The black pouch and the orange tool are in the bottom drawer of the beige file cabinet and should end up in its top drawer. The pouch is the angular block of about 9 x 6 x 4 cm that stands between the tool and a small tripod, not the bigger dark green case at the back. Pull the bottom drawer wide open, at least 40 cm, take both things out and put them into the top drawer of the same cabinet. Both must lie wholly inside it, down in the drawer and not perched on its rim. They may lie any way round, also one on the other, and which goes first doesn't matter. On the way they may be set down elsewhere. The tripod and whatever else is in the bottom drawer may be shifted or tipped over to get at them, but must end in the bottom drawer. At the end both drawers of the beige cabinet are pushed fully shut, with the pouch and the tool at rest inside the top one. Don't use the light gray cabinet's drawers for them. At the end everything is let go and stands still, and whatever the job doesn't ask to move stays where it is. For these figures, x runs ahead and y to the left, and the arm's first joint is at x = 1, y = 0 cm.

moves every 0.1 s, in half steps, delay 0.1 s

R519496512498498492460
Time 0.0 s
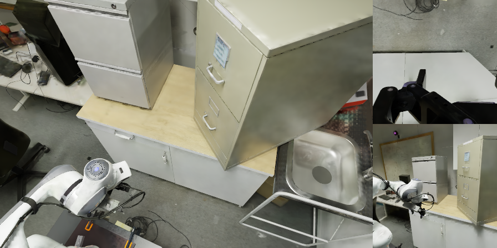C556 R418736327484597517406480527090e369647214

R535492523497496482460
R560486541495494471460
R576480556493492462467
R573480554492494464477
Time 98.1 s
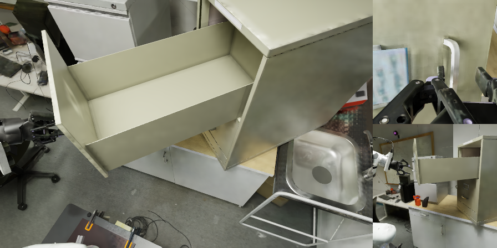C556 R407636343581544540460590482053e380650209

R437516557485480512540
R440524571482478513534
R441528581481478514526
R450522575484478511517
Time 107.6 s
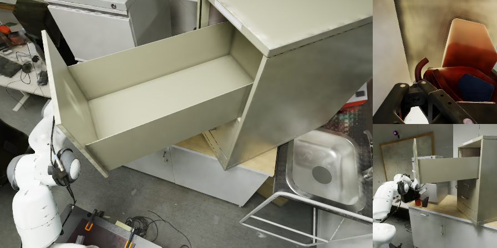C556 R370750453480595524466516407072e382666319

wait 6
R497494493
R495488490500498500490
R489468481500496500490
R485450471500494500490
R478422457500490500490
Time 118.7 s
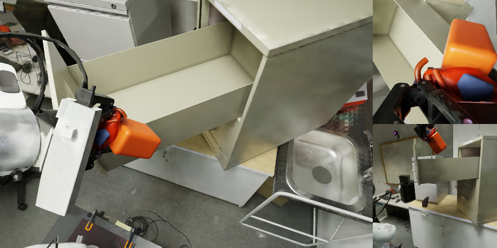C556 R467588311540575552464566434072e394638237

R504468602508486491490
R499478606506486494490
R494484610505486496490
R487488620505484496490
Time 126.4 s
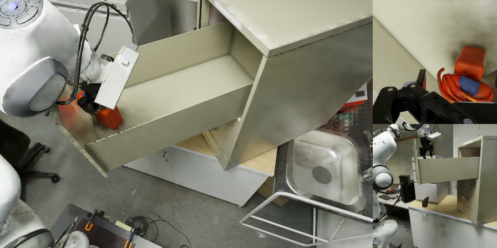C556 R446615355502592538461536415090e396638268

hold
hold
hold
R498502503
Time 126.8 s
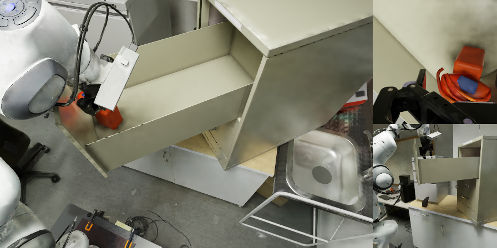C556 R447615355502592539461536415090e397638268

R500502504
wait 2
Re492498497
Re492498497
R527478487506508487500e509498470
R555452469510518473500e512496455
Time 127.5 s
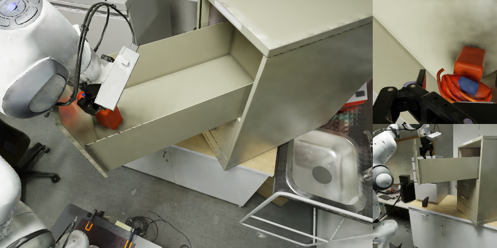C556 R449614355506592538461538416090e397637266

R580430442514524466500e515496436
R592418419520526465500
R584430406517522473500
R565450406514516483500
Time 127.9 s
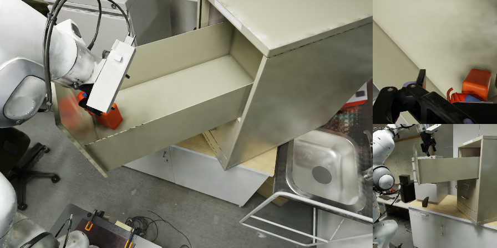C556 R462603344528586542458550425090e399637259

R553466410510514488500
R535482437505510492500
R522494433503508495485
R512502425501508498485
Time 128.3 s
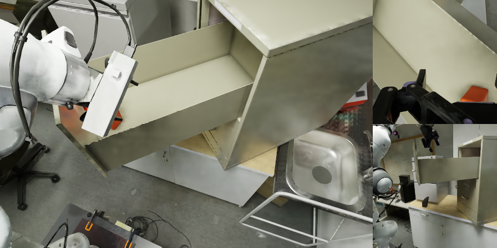C556 R467600335532584544457554428088e400638251

R509506411501508498488
R505506422500506500500
R491516418
R478524412498504503500
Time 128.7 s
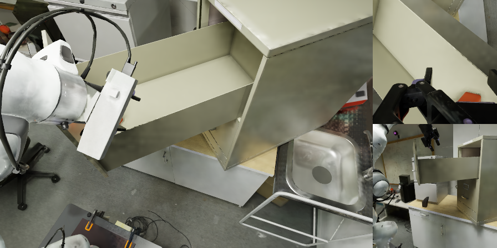C556 R469600325534583544455556430075e401639242

R467530403497506505500
R469526418497504505500
R461532420
R453538422496502502500
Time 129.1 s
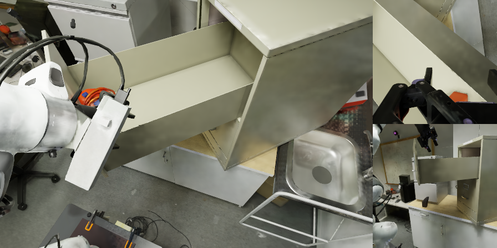C556 R465603313532584544452554431075e400641231

R442544416495502504500
R451538428
R448542429e475534417
R443548430496502500500e472538413
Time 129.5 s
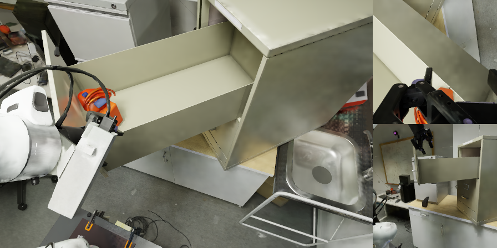C556 R459606306529585544452553430075e399645222

R433556426494502501500
R442546439
R438552441496500502500
R434558444498498503500
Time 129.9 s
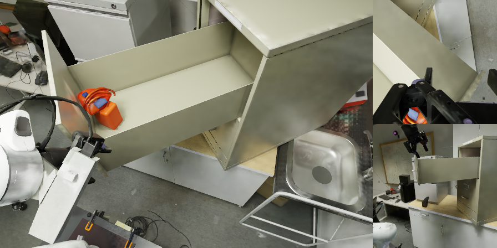C556 R451612298529586543451552429075e396649212

R426566441
R438554448
R436560452499496502500
R431566456
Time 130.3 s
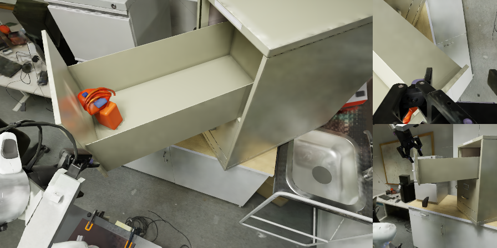C556 R442620292526586543453550428075e395656202

R425576457499494502500
R438562463
R439566473497496501500
R437570483499494502500
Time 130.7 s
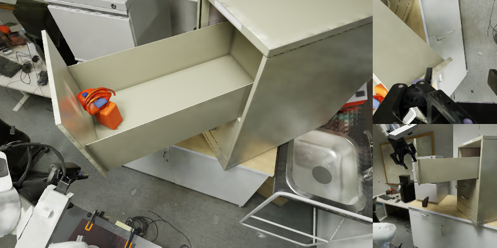C556 R435627289523587544454549426075e394662196

R431578494499494502500
R444562495
R446562506501496498500
R444564517501494498500
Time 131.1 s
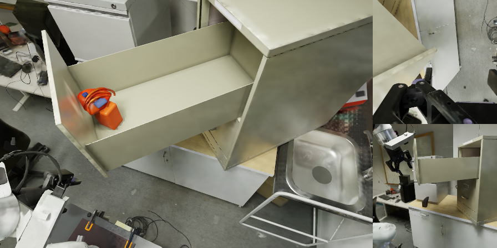C556 R426638290519588543457547423075e394668191

R439570525502492501500
R451558521503494499500
R450558523503492499500
R448560526502492501500
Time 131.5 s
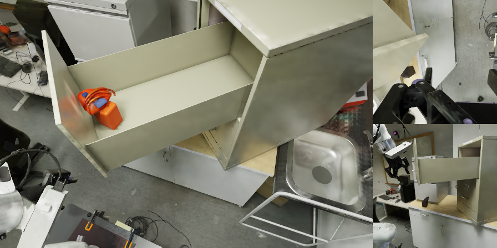C556 R420645294516589543460546421075e394672188

R441566533502490501500e500534478
R451552525502492501500
R450554530502492501500
R447554530502492501500
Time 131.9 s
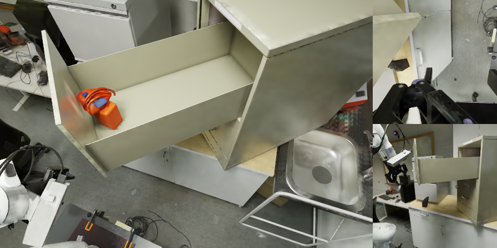C556 R412655300511590543464544418075e395675186

R441562536501490503500
R451550528500492500500
R452552531500492500500
R450552534501492503500
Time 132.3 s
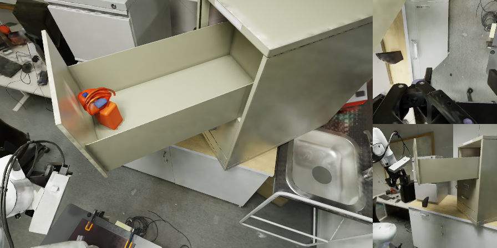C556 R406662306507590542467542415075e396676186

R443558542500490504500
R455546530501492503500
R452548534499492502500
R450550537498490503500
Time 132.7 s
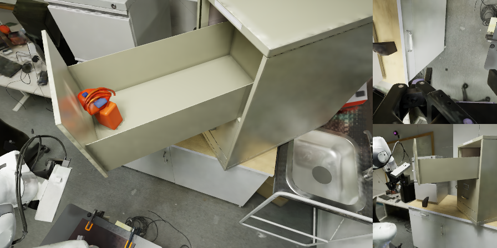C556 R399670312503591541471540413075e398676187

R446556544498490503500
R456544536496492502500
R455546540496492502500
R452546545495492504500
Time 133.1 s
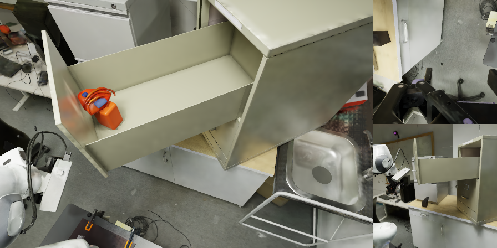C556 R391678318497592539476538411075e401674188

R448552552494490506500
R459544542493492503500
R459544545492492505500
R456546550492492505500
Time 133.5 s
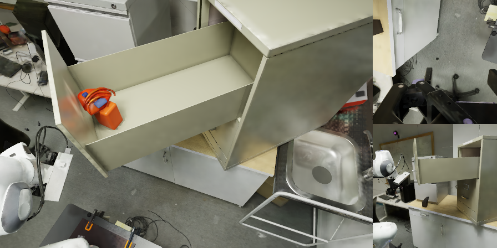C556 R385685324494593537479535409075e403671191

R452550557491490506500
R465538544492492505500
R463538547491492504500
R461538553491492504500
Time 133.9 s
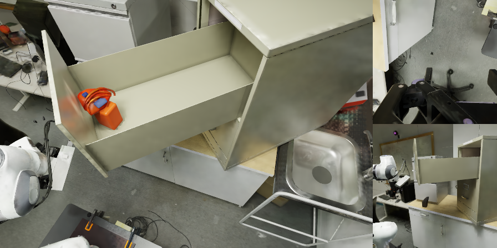C556 R379691331489594532482530406075e405665197

R454544561491490504500
R465538551492492502500
R464540556491490504500
R466540561491490504500
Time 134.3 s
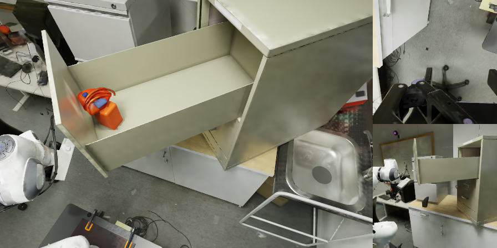C556 R372699340485595528485525404075e406657206

R462542571490488505500
R471532557492490502500
R475532565490490501500
R477530573490488501500
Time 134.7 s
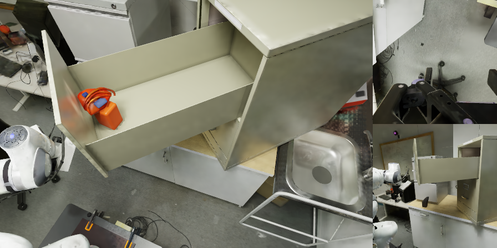C556 R367706348481596523487520403075e405649216

R475532584489488502500
R481524571492490502500
R482526576490490501500
R484528580491490499500
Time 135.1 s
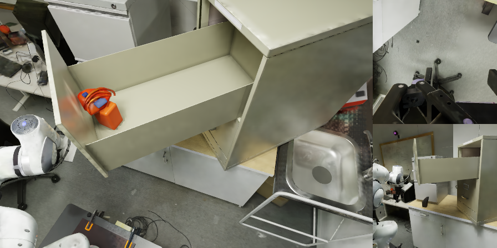C556 R365711356479596518488516402075e403644227

R483530589490490501500
R488524575493492500500
R489526581492492497500
R488526585492492497500
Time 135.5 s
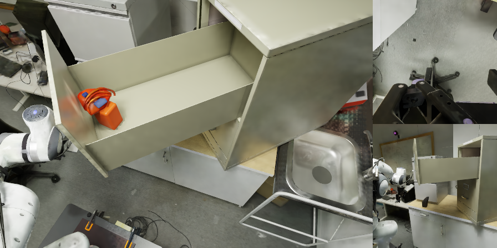C556 R362717368477597513490511401075e399638242

R487530594492492497500
R490522579494492498500
R494526584493494496500
R493528588493494496500
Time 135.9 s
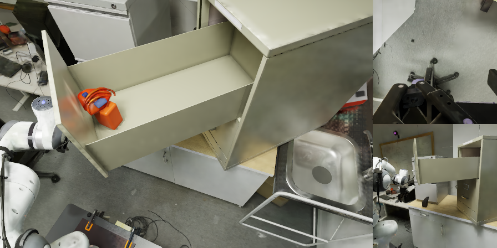C556 R361721377477597509490507401075e393636253

R495530597493494496500
R495524582496494495500
R498528584494494494500
R499530587494496494500
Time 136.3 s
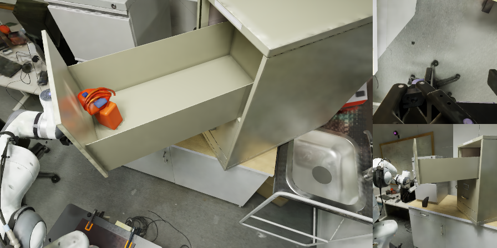C556 R361726388479597507490505401075e386636266

R503532595493496496500
R503524578493496496500
R511526579493496496500
R518524580492496495500
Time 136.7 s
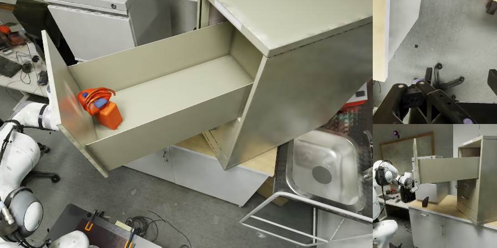C556 R362732400481598506487503401075e378639280

R526526586492498495500
R522520569492496495500
R530520572493498496500
R536518573492498497500
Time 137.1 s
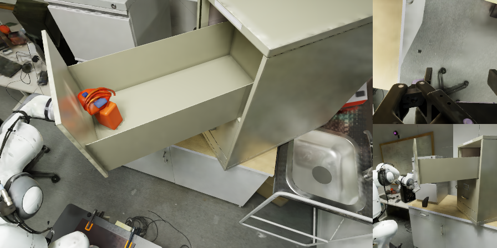C556 R365736409483598505485502401075e374643290

R545516579492500497500
R537510564492498497500
R546508562494500498500
R551506561496500500500
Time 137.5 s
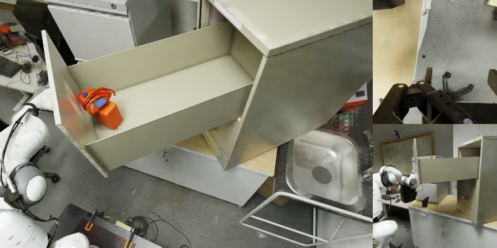C556 R372739419485599504482501402075e372649299

R563502564494502501500
R550500551
R557498548494500501500
R560496548497500501500
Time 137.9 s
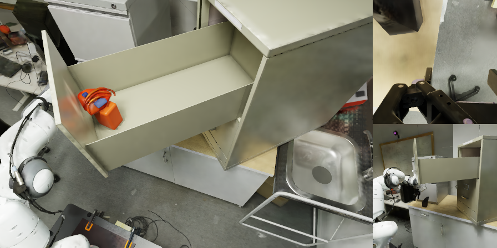C556 R381740427485599504478500403075e373654307

R562494547497502501500
R557494541
R548494536496500502500
R538494529
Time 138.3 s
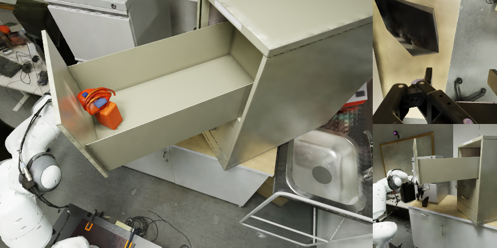C556 R392739433486599505473501404075e376659313

R532494525498498503500
R526494519
R519494515
R517494511498496503500
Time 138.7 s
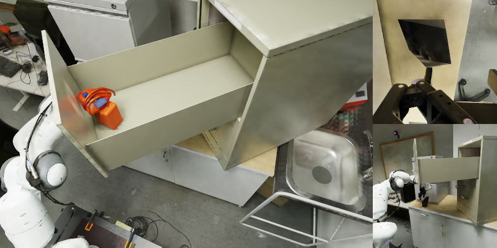C556 R397739436487599505472501404075e378662316

R512494510498496503500
R513494509498496503500
R513494509496496502500
R510494506495496504500
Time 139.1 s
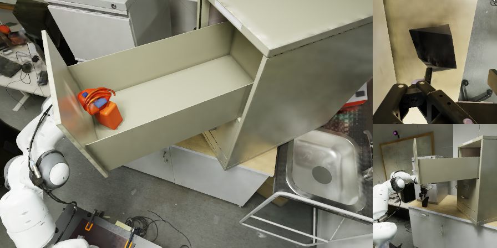C556 R399739437487599506471502404075e379663317

R505494503497494505500
R501496503497494505500
R497496501498494503500
R496496500498494503500
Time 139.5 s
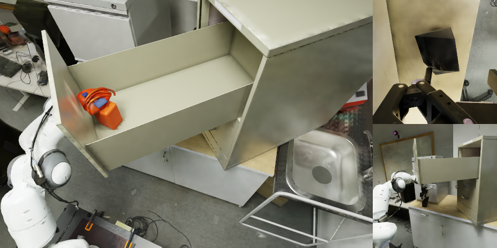C556 R400739438487599506471502404075e379664318

R494496498498494503500
R497496498498494503500
hold
hold
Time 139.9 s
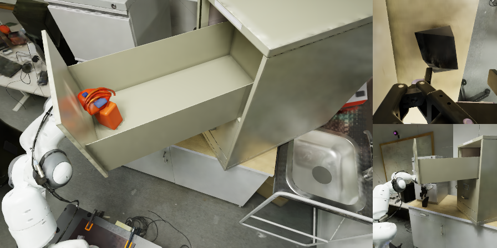C556 R399738437485599504473500404075e380665318

hold
hold
hold
hold
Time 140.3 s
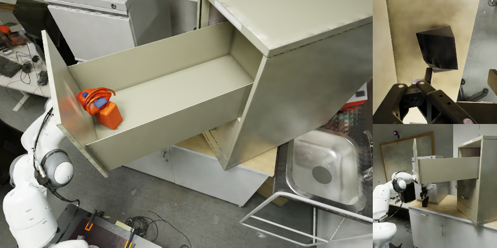C556 R399738438485599504474500404075e380665319

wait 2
R511510512506498499500
R520518525511494498500
R519528526511494498500
R514536523509496496500
R504546517506500499500
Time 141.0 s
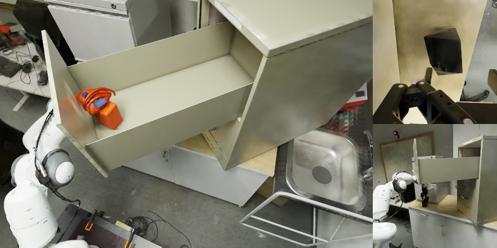C556 R402742440486599507476503403075e381667320

R497550512
R497540508
R498538506
R498532503
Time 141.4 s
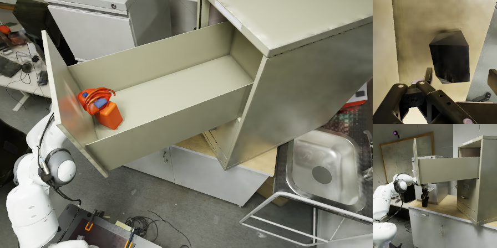C556 R401747441486599506476503403075e380668321

R498530503
R499524502
R499522502
R499520502
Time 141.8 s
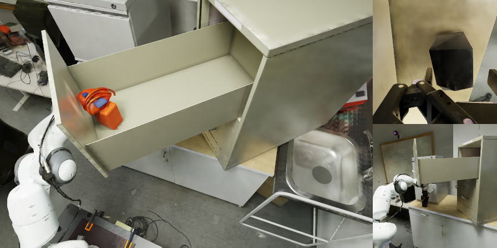C556 R400751442486599506476503403075e380669322

R499522502
R499524502
R499522502
R502516501
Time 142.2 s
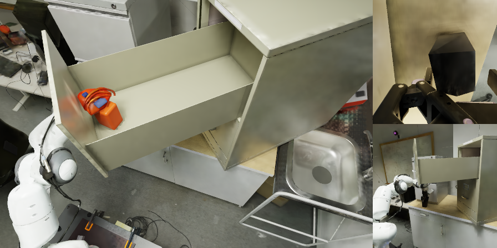C556 R400753442486599506476503403075e380670322

R502510501
R502506501
R502504501
R502504501506500499460
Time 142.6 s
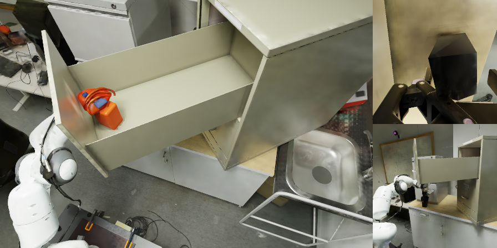C556 R400754442486599507476504403074e380670322

R501504498503500499460
R499502494503500499460
R497496493502500501460
R495494492500500500460
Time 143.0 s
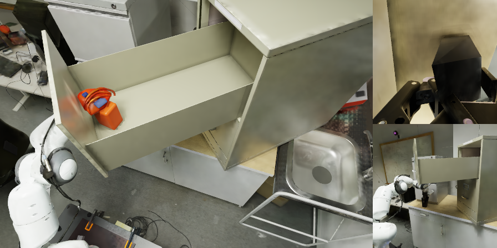C556 R401755443486599509476505403045e380670322

R497494493500500500460
R498496496500500500462
R498496499500500500462
R500496500500500500462
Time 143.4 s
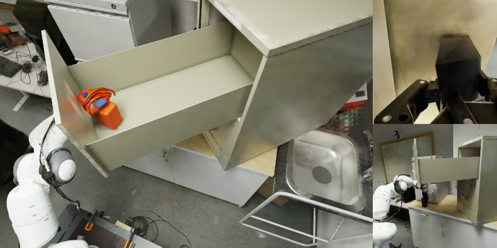C556 R400755442486599509476505403039e380669321

hold
hold
hold
hold
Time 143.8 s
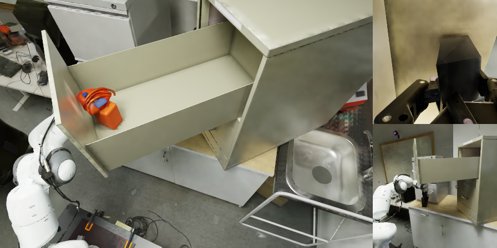C556 R400754442486599509476505403038e379668321

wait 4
R492490497
R485478493500498500490
R470452488500494500490
R460428481499490502490
R441408469497486501490
R428398461494484501490
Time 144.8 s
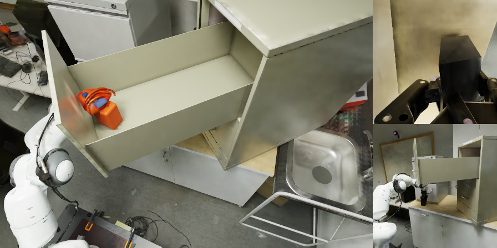C556 R393744441484598510480506402038e378664318

R411396453494484501490
R400398445494482501490
R396404436494484501490
R397408427494486501490
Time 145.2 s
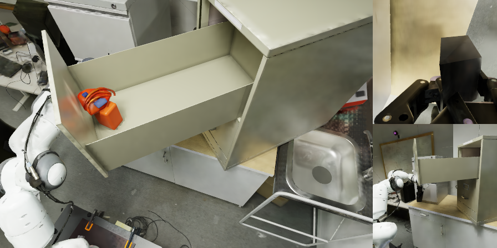C556 R378728435481598508491506401038e375657311

R405410415494488501490
R410410407494488501490
R420410394496490502490
R427408387498490503490
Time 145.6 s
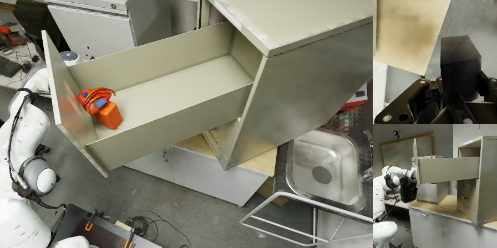C556 R363714425479598506499506400038e374649300

R438408377499492502490
R447408371499494502490
R459408364502494501490
R468408361502496501490
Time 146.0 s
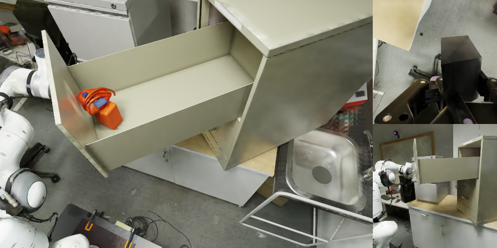C556 R354701411477597506505508400038e376642287

R484438395
R497468431
R505496466
R508512488498506496490
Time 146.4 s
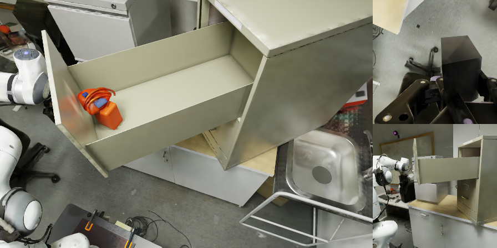C556 R352692398475597507507509401038e380638275

R504512500498504496490
R500504507
R498494511
R500492512
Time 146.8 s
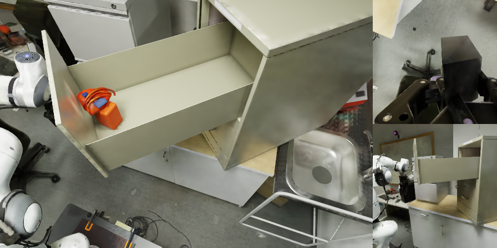C556 R352694396476597505506507400037e381637274

R500492512
R501492510
R500494507
R500496507
